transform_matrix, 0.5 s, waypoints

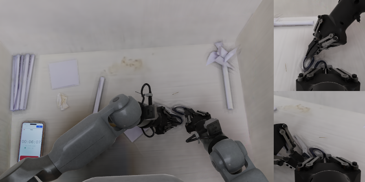R 370 -227 18, 61 27 -75, 41 -91 0, 7. L 322 -198 16, -1 -66 -75, -100 1 0, 6. Camera 102 -43 1325, 25 -1 -97, -4 -100 0
right matrix: 0.681 0.409 0.608 0.370 0.303 -0.913 0.274 -0.227 0.667 -0.002 -0.745 0.018; gripper: 0.007
left matrix: -0.005 -1.000 -0.005 0.322 -0.750 0.007 -0.662 -0.198 0.662 0.001 -0.750 0.016; gripper: 0.006

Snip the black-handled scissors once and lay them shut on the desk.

right matrix: 0.680 0.408 0.609 0.371 0.303 -0.913 0.273 -0.228 0.668 -0.001 -0.744 0.017; gripper: 0.000
left matrix: 0.124 -0.986 0.111 0.327 -0.735 -0.166 -0.657 -0.206 0.667 -0.001 -0.745 0.014; gripper: 0.000
